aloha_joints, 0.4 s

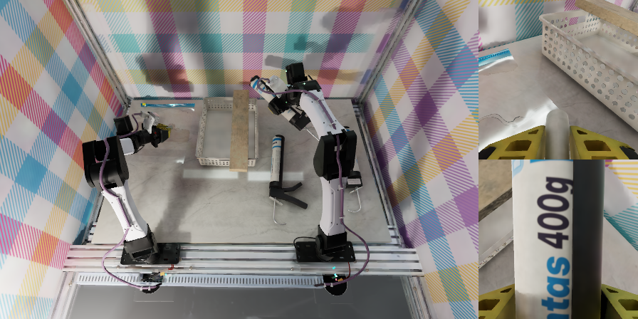R joints 12 125 120 -49 -9 -33, 549 -169 184, 53 27 -80, 67 -71 21, 49. L joints 15 118 66 13 57 25, 491 292 95, 62 -70 -35, -70 -70 16, 16. Camera -189 -9 980, 51 0 -86, -1 -100 -1
[0.263, 2.067, 1.153, 0.232, 1.001, 0.445, 0.16, 0.206, 2.190, 2.098, -0.847, -0.157, -0.575, 0.49]

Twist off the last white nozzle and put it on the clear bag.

[0.336, 2.162, 1.112, 0.364, 0.919, 0.568, 0.00, 0.178, 2.171, 2.066, -0.960, -0.032, -0.322, 0.06]
